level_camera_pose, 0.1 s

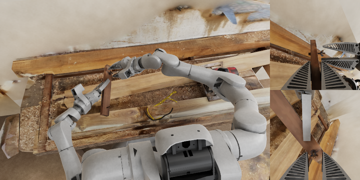R -129 954 690, -68 67 28, -51 -71 49, 39. L -168 981 639, 48 26 84, 67 -72 -16, 27. Camera 1203, 0 86 51, 100 0 0
R468739423432567528449429549039 L458745410548526584567428484027

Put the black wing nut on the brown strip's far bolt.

R470736422432567528449429548041 L458746410547527584569429485000
